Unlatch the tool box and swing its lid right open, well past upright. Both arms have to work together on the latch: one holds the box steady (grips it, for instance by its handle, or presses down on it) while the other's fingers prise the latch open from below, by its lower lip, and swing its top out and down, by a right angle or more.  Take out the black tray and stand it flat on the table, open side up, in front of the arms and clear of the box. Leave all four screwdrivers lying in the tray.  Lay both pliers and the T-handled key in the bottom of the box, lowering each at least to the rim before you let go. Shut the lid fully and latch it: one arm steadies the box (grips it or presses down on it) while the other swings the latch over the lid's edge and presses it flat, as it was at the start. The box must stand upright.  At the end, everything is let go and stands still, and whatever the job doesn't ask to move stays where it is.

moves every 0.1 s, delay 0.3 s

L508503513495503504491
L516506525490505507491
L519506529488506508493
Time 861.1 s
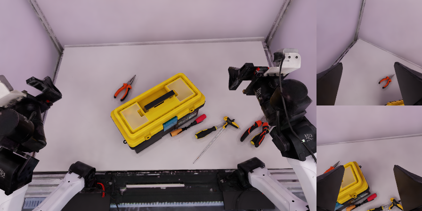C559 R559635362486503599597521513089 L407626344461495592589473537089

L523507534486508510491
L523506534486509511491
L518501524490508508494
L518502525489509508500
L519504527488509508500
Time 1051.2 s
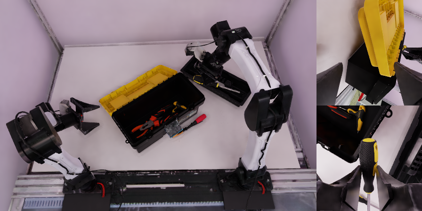C559 R538691390454588509537510592027 L425719370566543561517412543088

R502506543505514500490
R502506544506514500490
R500507552507516501490
R502504544507513500490
R503507544508511500490
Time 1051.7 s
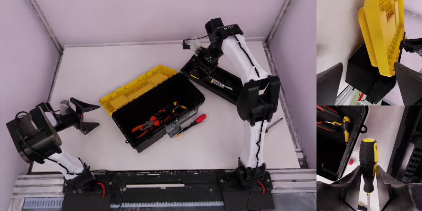C559 R535697403455589513548511587027 L425719370566543561517412543088

R504507544509508499490
R503506548511507499490
R504504545511506499490
R506506538510505499490
R506503532509504499490
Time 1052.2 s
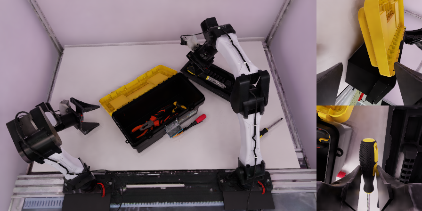C559 R533706416457589519556510582026 L425719370566543561517412543088

R506499531510504499490
R506497530510504499490
R507496527510504499490
R507494525510504499490
R506493525510503499490
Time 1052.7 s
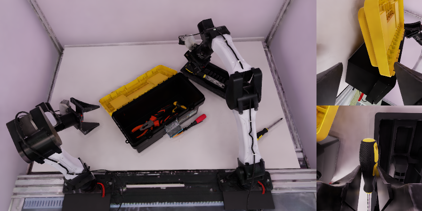C559 R532713421459589520558508581026 L425719370566543561517412543088

R506495524509503500490
R506497523508503499490
R506496522508503499490
R507491521508503500490
R507487520509503500490
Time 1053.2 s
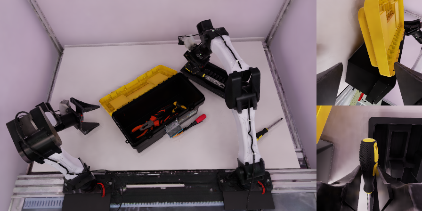C559 R532715424459589522558507581026 L425719370566543561517412543088

R506485519509503500490
R506485519509503500490
R507485518508503500490
R507485517508503500490
R507485517508503500490
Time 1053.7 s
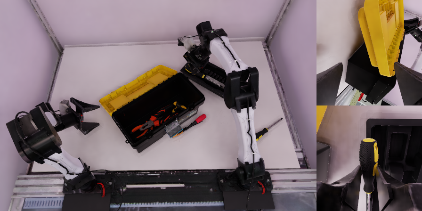C559 R532717425460589522558507581026 L425719370566543561517412543088

R507486516508503500490
R507486516508503500490
R507486516508503500490
R507486516507503500490
R507486515507503500490
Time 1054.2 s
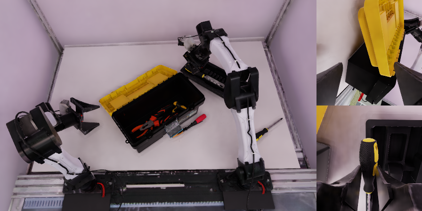C559 R532717425459589522558506581026 L425719370566543561517412543088

R507487514507503500490
R505488513506502500490
R504489512506502500490
R504489511505502500490
R504489510505502500490
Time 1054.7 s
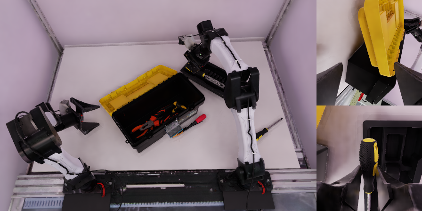C559 R533716426459588524559505581026 L425719370566543561517412543088

R504489511505502500490
R504489510505502500490
R504489510505502500490
R504489510505502500490
R504489510505502500490
R505489510505502500490
R504489510505502500490
R503490509505501500490
R502491507504501500490
R501492506504501500490
R501492505503501500490
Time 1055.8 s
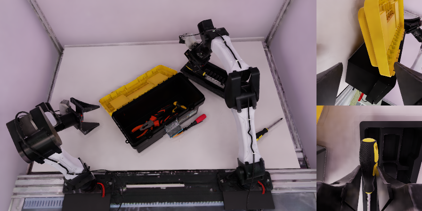C559 R533715428460588526560504580026 L425719370566543561517412543088

R501492505503501500490
R501501505
R501507506
R502512507
R502516505
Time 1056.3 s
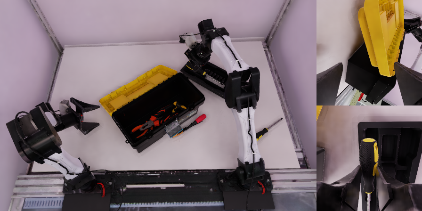C559 R533715428460588527560503580026 L425719370566543561517412543088

R503511504
R502510503
R502511502
R502512501
R502511501
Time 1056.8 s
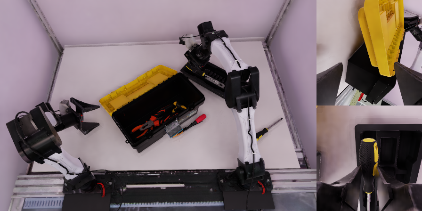C559 R533719430460587528560502580026 L425719370566543561517412543088

R502509502
R502508502
R502506502
R502503502
R502501502
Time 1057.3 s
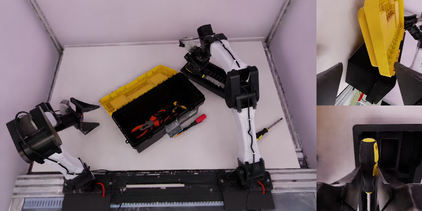C559 R533723429460587528560502580026 L425719370566543561517412543088

R502501501
R502501500
R503502500
R503502500
R503502500
R503502500
R503502499
R502501499
hold
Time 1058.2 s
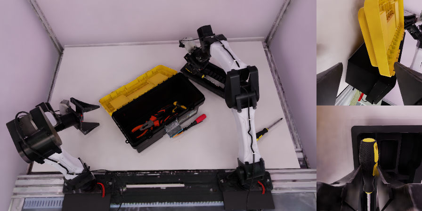C559 R533723430460587529560501580026 L425719370566543561517412543088

hold
hold
hold
R501498500
R501498500
R501497501
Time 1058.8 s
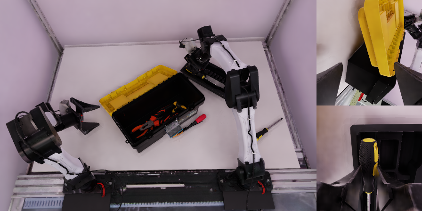C559 R534725430460587528560502580026 L425719370566543561517412543088

R500496501
R501496501
R500496501
R500496501
R500496501
R500496501
R500496501
R500496501501500500514
R500496501501500500509
R500496501501500500508
R500496501
R500496500
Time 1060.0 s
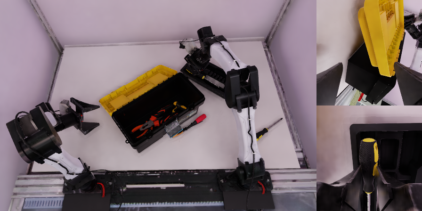C559 R534725430460587529561502580036 L425719370566543561517412543088

R500496500
R500496500
R500496500
R500479500
R500463500
R509452496499504500505
R517453489496508500505
R531475476489514499514
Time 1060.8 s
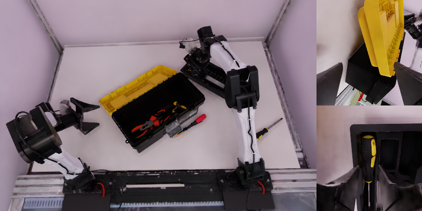C559 R534722430460587530561501580035 L425719370566543561517412543088

R541485468486520499511
R545486466486523499517
R545486464487525500510
R530488473491518500507
R527492472491518500500
